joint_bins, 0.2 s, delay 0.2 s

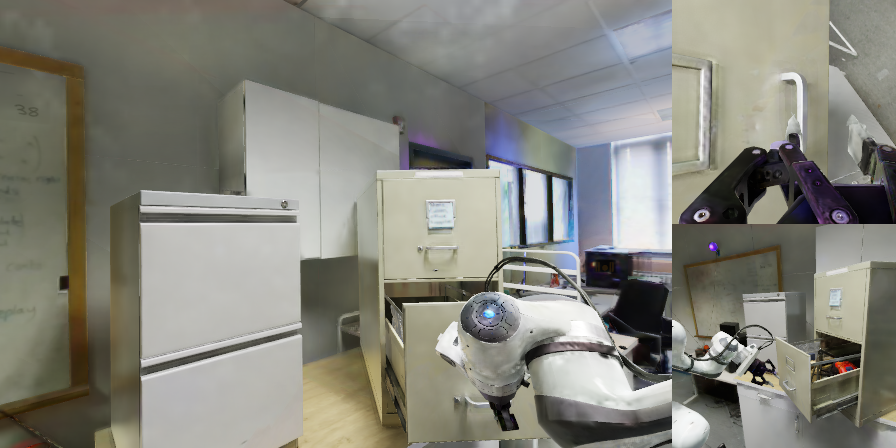R joints 3 -41 2 -161 -57 127 -10, 397 -105 257, 37 -65 -66, -59 38 -71, 36. Camera 36 507 600, 83 -56 1, -56 -83 -2

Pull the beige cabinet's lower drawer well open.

done
